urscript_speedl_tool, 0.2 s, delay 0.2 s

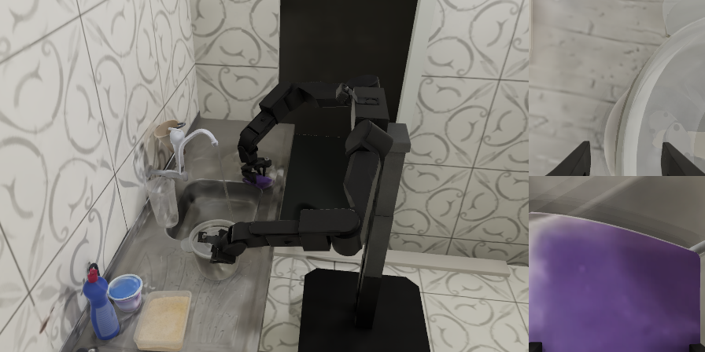R -26 1199 1718, 31 93 -19, -59 3 -81, 59. L -166 1073 1104, -57 77 28, 3 -32 95, 36. Camera 1226, 0 56 83, 100 0 0

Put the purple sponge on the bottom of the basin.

speedl(in_tool([-0.027, 0.097, -0.038, -0.26, -0.05, 0.67]), a=5) # right
rq_move(123) # right
speedl(in_tool([-0.007, -0.008, 0.003, 0.03, -0.04, 0.00]), a=5) # left
rq_move(158) # left
